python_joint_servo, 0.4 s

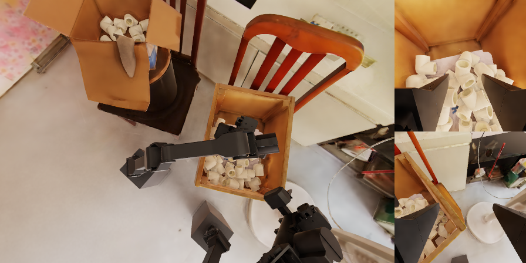R joints -13 63 84 -61 -1 0, 284 -293 339, 75 -15 -65, -21 -98 -1, 85. L joints -44 120 130 -80 -21 -56, 377 -45 227, 48 5 -88, 26 -96 9, 51. Camera 150 -7 911, 18 15 -97, 65 -76 0
right.servo_j([-0.219, 1.099, 1.463, -1.067, -0.011, 0.000])
right.gripper.move(0.085)
left.servo_j([-0.764, 2.100, 2.262, -1.390, -0.373, -0.986])
left.gripper.move(0.051)

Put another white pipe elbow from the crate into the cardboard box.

right.servo_j([-0.220, 1.099, 1.462, -1.066, -0.012, -0.001])
left.servo_j([-0.724, 2.106, 2.106, -1.226, -0.358, -0.940])
